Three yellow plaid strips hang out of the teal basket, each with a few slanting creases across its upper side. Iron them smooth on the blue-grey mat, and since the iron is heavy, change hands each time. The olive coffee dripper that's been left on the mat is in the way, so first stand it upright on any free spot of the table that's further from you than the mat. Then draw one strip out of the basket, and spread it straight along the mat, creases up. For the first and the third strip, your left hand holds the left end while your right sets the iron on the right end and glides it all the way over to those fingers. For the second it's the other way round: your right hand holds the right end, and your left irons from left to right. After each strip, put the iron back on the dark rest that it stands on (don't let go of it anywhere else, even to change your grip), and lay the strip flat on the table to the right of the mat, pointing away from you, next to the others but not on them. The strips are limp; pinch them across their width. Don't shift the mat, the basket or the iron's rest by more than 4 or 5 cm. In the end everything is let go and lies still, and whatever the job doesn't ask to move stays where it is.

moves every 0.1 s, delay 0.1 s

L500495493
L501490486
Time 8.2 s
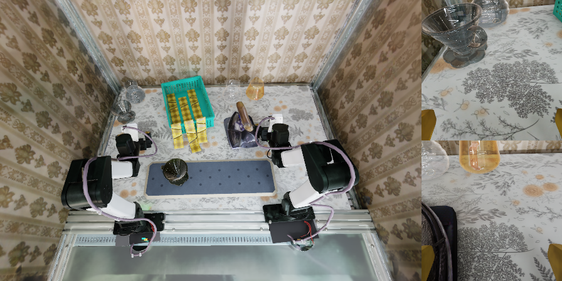C560 R567692384502541591600499499093 L408691374478540589597514518093

L503477470
L504463458501500499500
L508465455498499497500
L510479455493498494500
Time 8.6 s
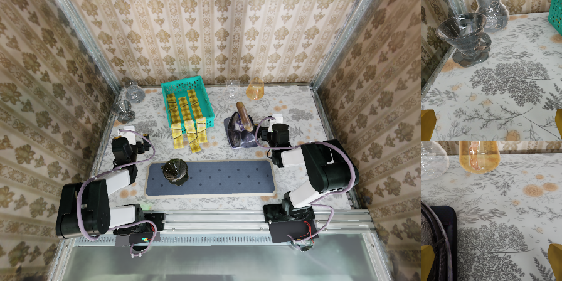C560 R567692384502541591600499499093 L409678364478534591597513519093

L512499457487498492500
L518510456482497488490
L522508457481495485490
L517503466484494487494
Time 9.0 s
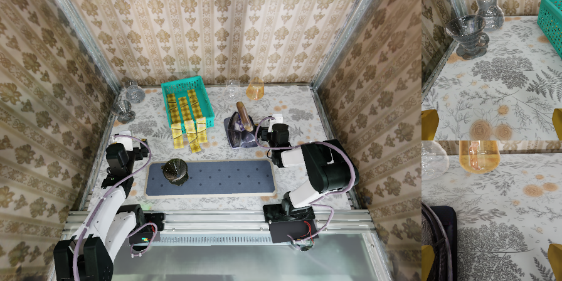C560 R567692384502541591600499499093 L416676352483545587598506516084

L516501467484491486493
L517503465483490484493
L523501461482489482490
L522498460483488481493
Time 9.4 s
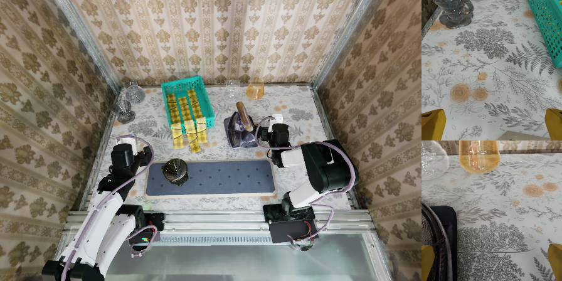C560 R567692384502541591600499499093 L425676344489561579598494518074

L521499459483487481491
L519500458482486481494
L519500458482485481490
L519498459482485481493
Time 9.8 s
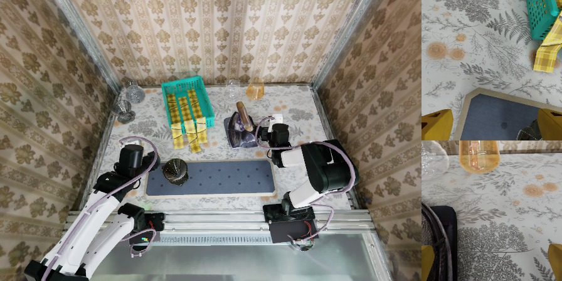C560 R567692384502541591600499499093 L435676333499575566594479526062

L518498460483485482490
L517500463483486484493
L512501470486488487500
L510500474487490489494
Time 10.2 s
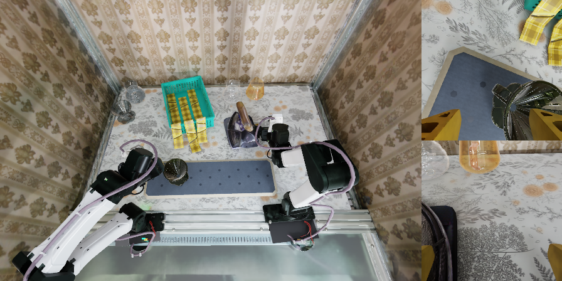C560 R567692384502541591600499499093 L442676323506583555587468537052

L509498477489492490494
L510496479490494491500
L509496482491495492500
L507497485492495493500
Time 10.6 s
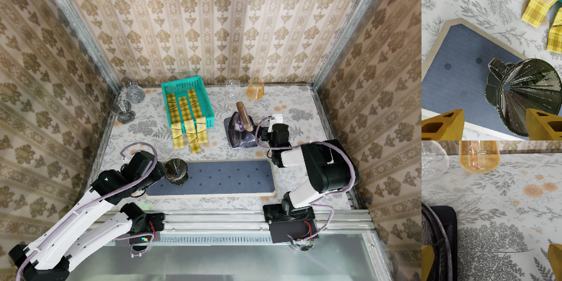C560 R567692384502541591600499499093 L446676318511586549582464545047

L505497487494496495500
L505496488494497495500
L505495488495497496500
L505495489495497496500
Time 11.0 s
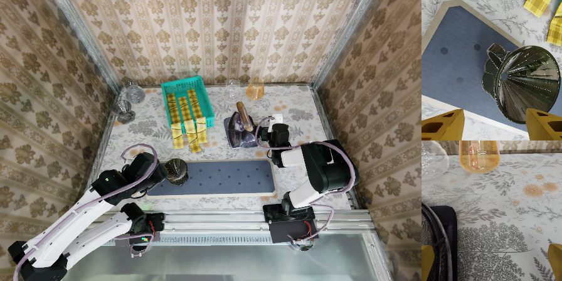C560 R567692384502541591600499499093 L448677316514588546579462549047

L505495489495498496500
L502496491496498497500
L500495493497499498500
L499495494
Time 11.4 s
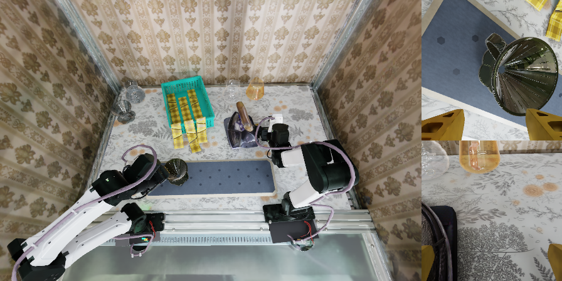C560 R567692384502541591600499499093 L449677314517588544577461550047

L499495495
L498495495
L498495495
L498496496
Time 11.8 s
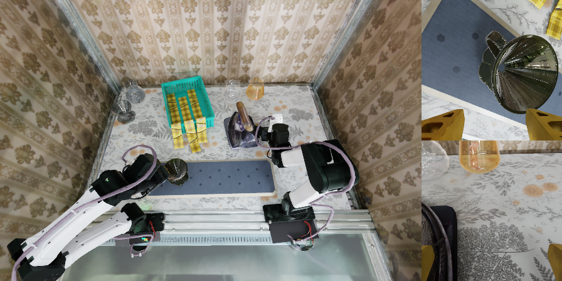C560 R567692384502541591600499499093 L449676314517589543577461551047

L499497497
L499499498
hold
hold
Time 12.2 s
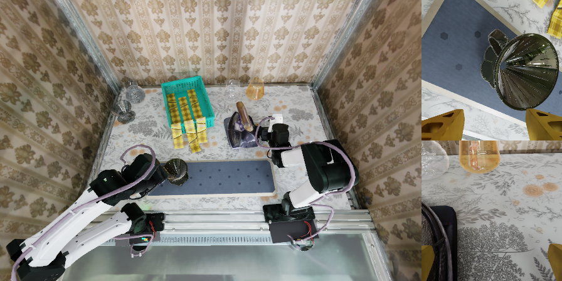C560 R567692384502541591600499499093 L449676313517589542577462552047

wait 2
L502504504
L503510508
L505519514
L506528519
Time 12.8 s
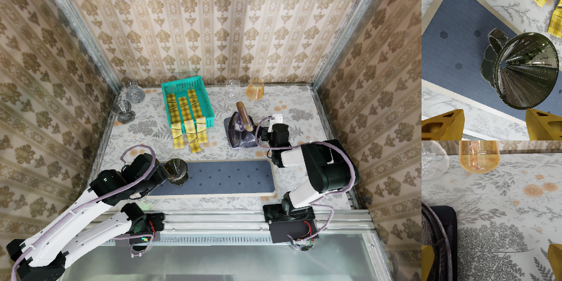C560 R567692384502541591600499499093 L449676314518589542576461552047

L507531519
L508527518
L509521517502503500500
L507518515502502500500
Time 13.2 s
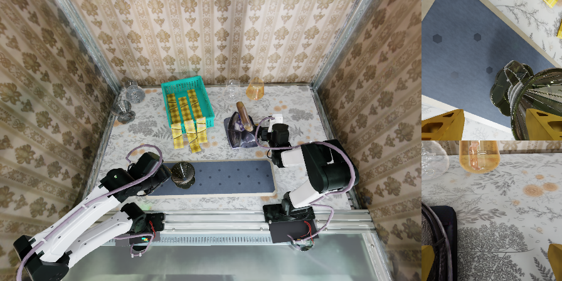C560 R567692384502541591600499499093 L450684317516590541576462553047

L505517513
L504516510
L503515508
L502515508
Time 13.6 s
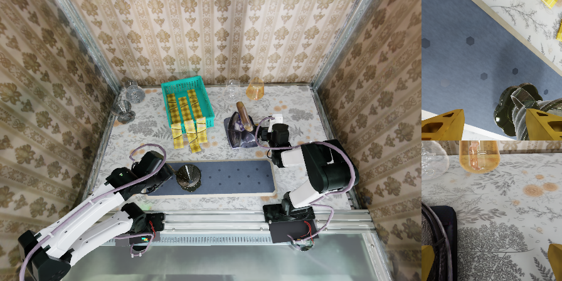C560 R567692384502541591600499499093 L452687319517589541575461553047

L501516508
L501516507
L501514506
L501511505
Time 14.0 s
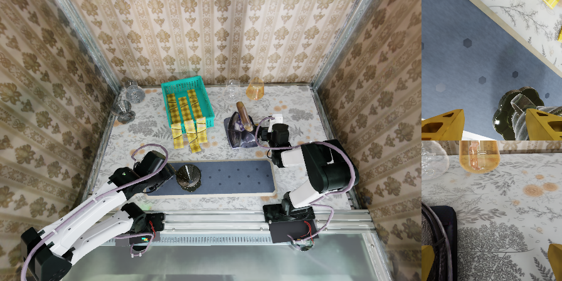C560 R567692384502541591600499499093 L452689321517589541575461553047

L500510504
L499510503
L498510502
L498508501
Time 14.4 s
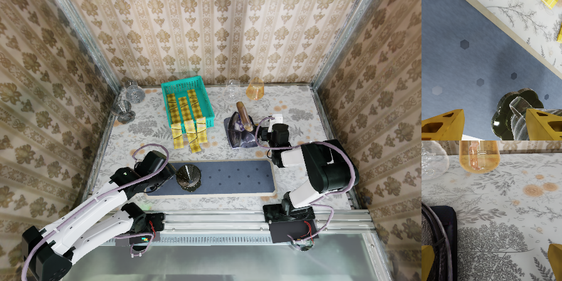C560 R567692384502541591600499499093 L452690321517589542576461552047

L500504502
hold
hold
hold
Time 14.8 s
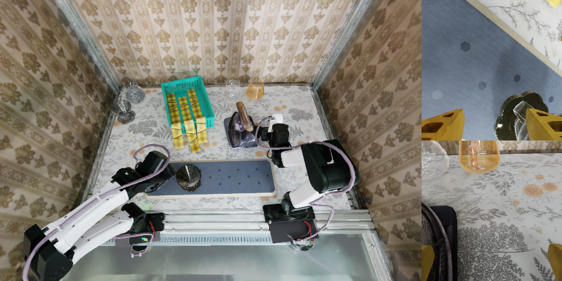C560 R567692384502541591600499499093 L452691322517589542577461551047

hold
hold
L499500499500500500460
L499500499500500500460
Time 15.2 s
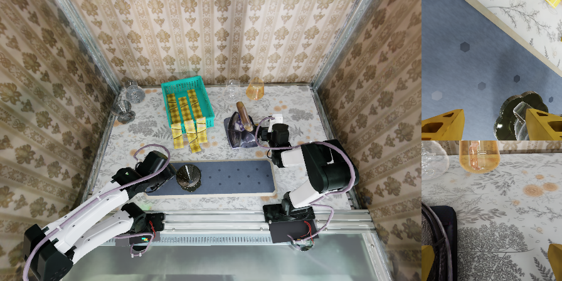C560 R567692384502541591600499499093 L452691322517589542577461551025

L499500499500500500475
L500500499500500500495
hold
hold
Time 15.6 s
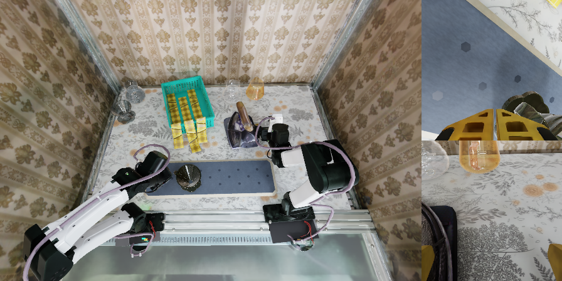C560 R567692384502541591600499499093 L452691322517589542577462551000

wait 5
L502496495499500500514
L504490492500501500508
L510477481499502501519
L515463474500503500512
L516451472502501500524
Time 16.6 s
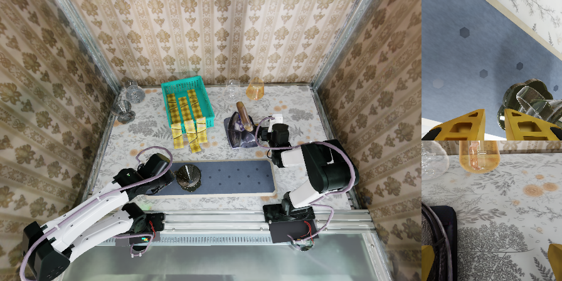C560 R567692384502541591600499499093 L457688316520590538581463546021

L511450471503499500517
L502462477502495502514
L495473484501493504506
L489485495501491504500
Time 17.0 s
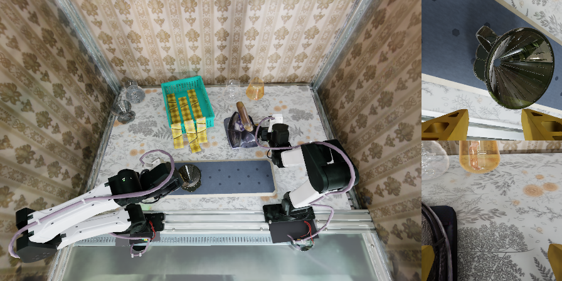C560 R567692384502541591600499499093 L464675307526589538582459540042

L488490501502492504500
L490493503502494503500
L493492504503495502500
L495492504503496502500
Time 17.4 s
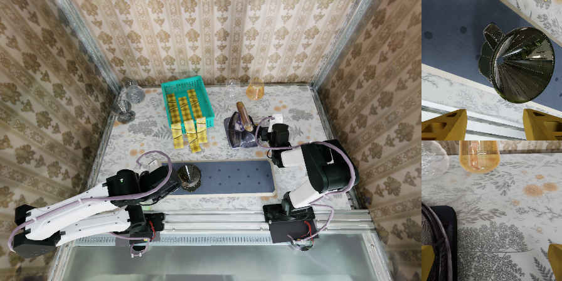C560 R567692384502541591600499499093 L463674306523590538581461543042

L496492504503497502500
L497493504502498501500
L497496503
L498498501
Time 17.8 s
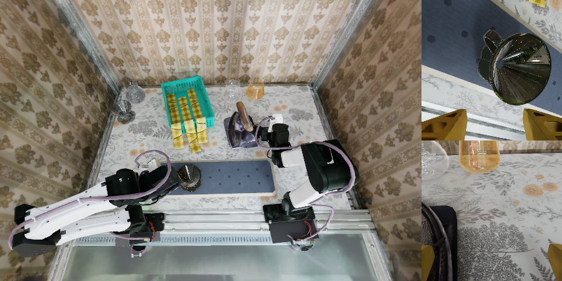C560 R567692384502541591600499499093 L462673307521589540581461544042

hold
hold
hold
hold
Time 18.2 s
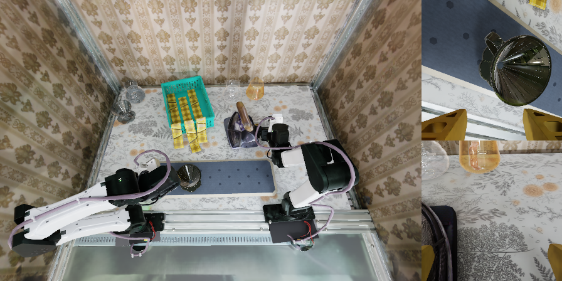C560 R567692384502541591600499499093 L462672307520589540581461544042

L502507503
L503514507
L505527511
L508536513
L512536512500503500500
L514524508500504497500
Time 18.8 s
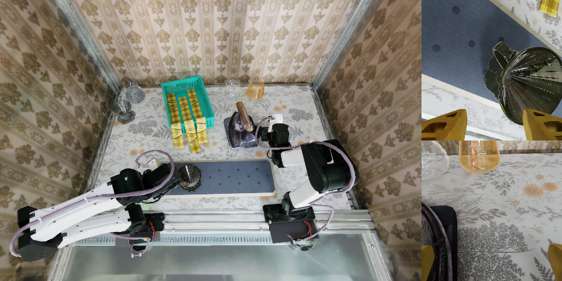C560 R567692384502541591600499499093 L460681311515590541580465548042

L515519507500505496500
L513518507500505496500
L512520506499505497500
L511519504499505497500
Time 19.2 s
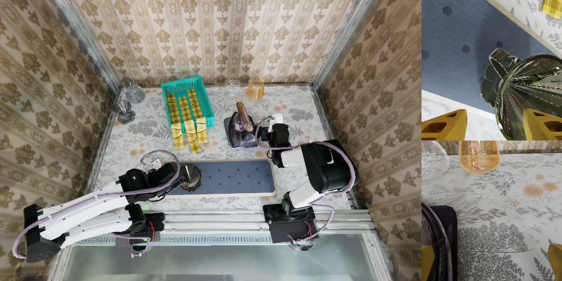C560 R567692384502541591600499499093 L462685314516589542580463547042

L511517502499505497500
L510514501499504497500
L509514501498504497500
L508515501498504497500
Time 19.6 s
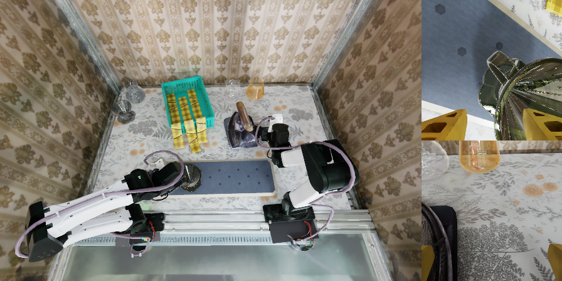C560 R567692384502541591600499499093 L464688315516589542580463547042

L507516501498504497500
L507514499498504498500
L507511498498504498500
L507509497498504498500
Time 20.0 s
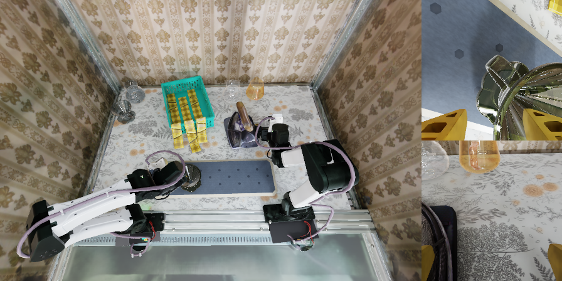C560 R567692384502541591600499499093 L464690316516589542580463547042

L505508497498504498500
L505508497498504498500
L504507497498504498500
L503504498499503498500
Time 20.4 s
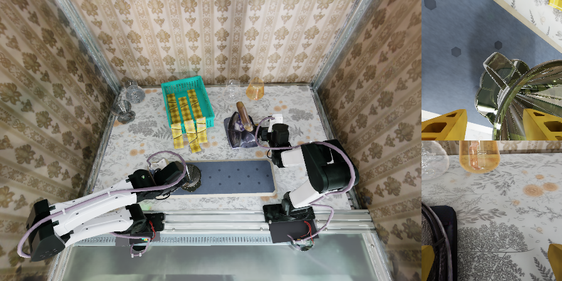C560 R567692384502541591600499499093 L465692316518590541581463546042

L502502499
hold
hold
hold
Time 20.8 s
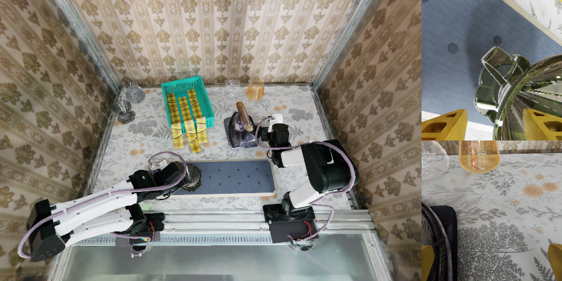C560 R567692384502541591600499499093 L466692315520590540581462544042

hold
hold
L499499500500499500460
L499499500500499500460
L499499500500499500479
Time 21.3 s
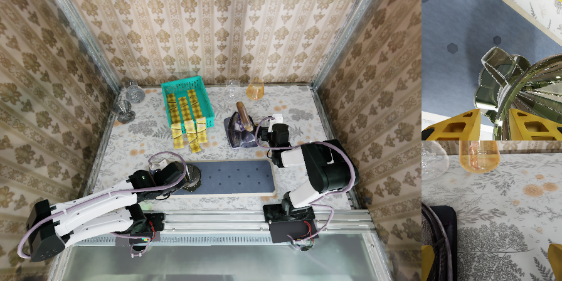C560 R567692384502541591600499499093 L466692316521589540581461544006

L497500499499499502495
L497501499499499502495
L497501499499499502495
L498500499
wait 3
L498491500
L498482501
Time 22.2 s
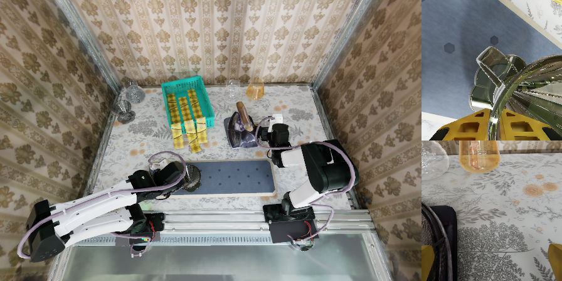C560 R567692384502541591600499499093 L466692315520590540581462545005

L491467509501498500495
L486454518502496498495
L478460526502494497495
L474472526502496497495
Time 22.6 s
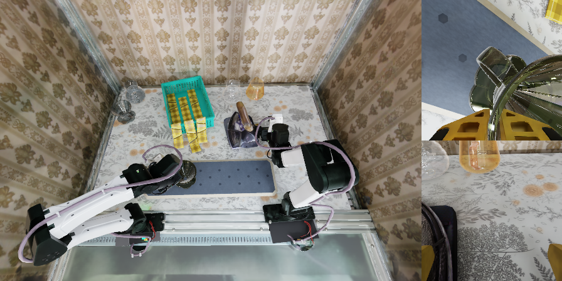C560 R567692384502541591600499499093 L460681320514590541577464553005

L472485524501498498495
L474489525501500498495
L478487529503501496495
L480487532505501496495
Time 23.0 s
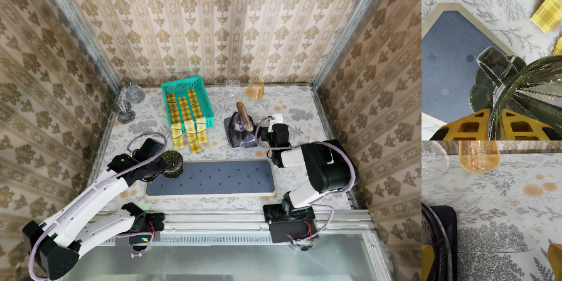C560 R567692384502541591600499499093 L446680327508592539570467563005

L491490525505504496495
L492489529506504496495
L489487535508503495495
L482486543509500495495
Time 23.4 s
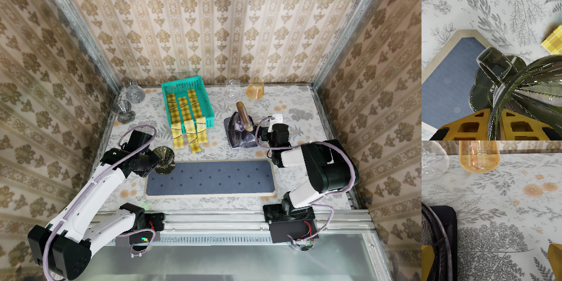C560 R567692384502541591600499499093 L438681332505593535567470568005

L490486537510502496495
L491485539511502496495
L487485543511501497495
L479486549511498497495
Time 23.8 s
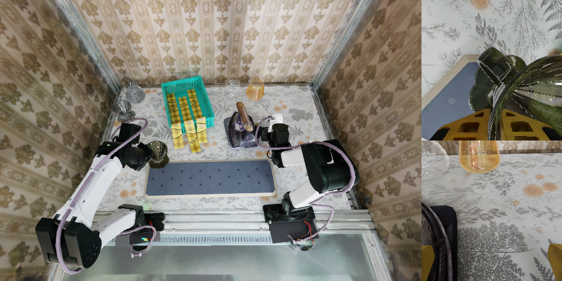C560 R567692384502541591600499499093 L431681338504594535562471573005

L486486542511500497495
L487487542512501498495
L484487545511500498495
L477488551511498498495
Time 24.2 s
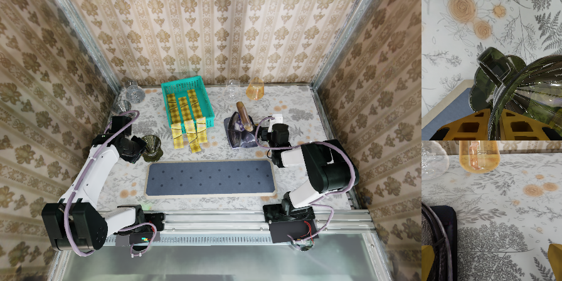C560 R567692384502541591600499499093 L423681346501594535557471577005

L484488544512499498495
L484489544512499499495
L483491546511499499495
L476493552511497499495
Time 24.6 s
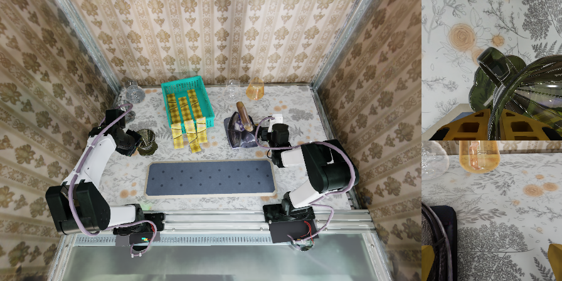C560 R567692384502541591600499499093 L416682354499594535552471580005

L476500551512497499495
L481504545512498499495
L486505540512500500495
L492505535512501500495
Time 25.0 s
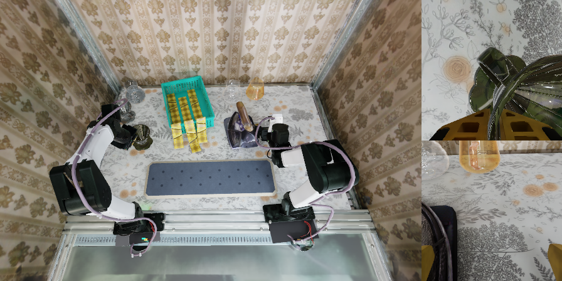C560 R567692384502541591600499499093 L409688362497594534546471584005

L495503531512502500495
L497503526511502500495
L498506521510502499495
L499508517508502499495
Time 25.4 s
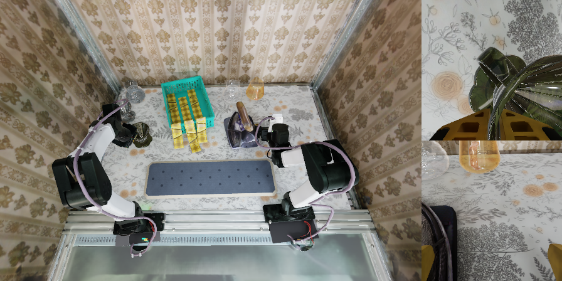C560 R567692384502541591600499499093 L407690366496592538546468583005

L500507515507503499495
L501506515507503499495
L501506514508503499495
L501508513508503499495
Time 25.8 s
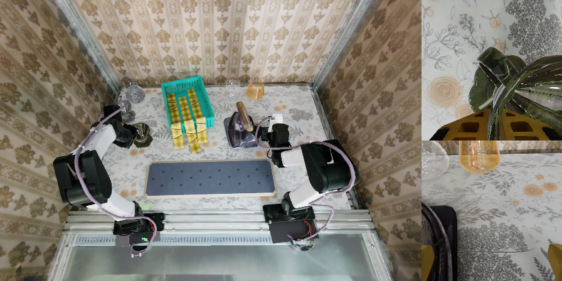C560 R567692384502541591600499499093 L407692367496592538546468583005

L501507513507503499495
L502506511506503499495
L502506509505503499495
L502506509504503499495
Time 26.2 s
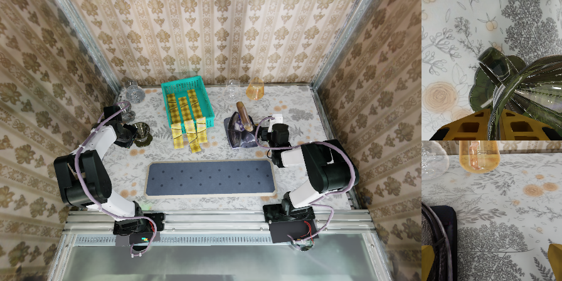C560 R567692384502541591600499499093 L407693368496591541546466582005

L502506508504503499495
L502505508504503499495
L502505507503503499495
L502504504
